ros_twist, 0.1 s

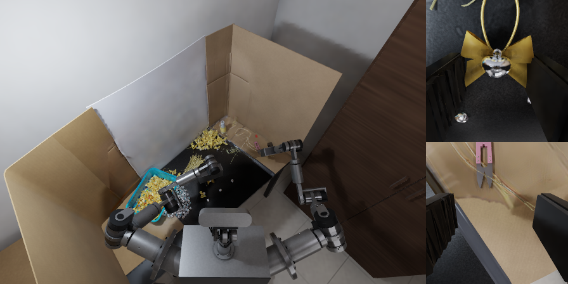R 578 -303 93, 42 9 -90, 21 -98 0, 60. L 396 61 42, 0 0 -100, 36 -93 -1, 45. Camera -163 24 1342, 55 2 -83, 1 -100 -1

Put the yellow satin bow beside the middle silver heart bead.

right_twist: {linear: {x: 0.000, y: 0.000, z: 0.000}, angular: {x: 0.00, y: 0.00, z: 0.00}}
right_gripper: {position: 0.060}
left_twist: {linear: {x: -0.035, y: -0.099, z: -0.116}, angular: {x: 0.03, y: 0.02, z: 0.06}}
left_gripper: {position: 0.000}
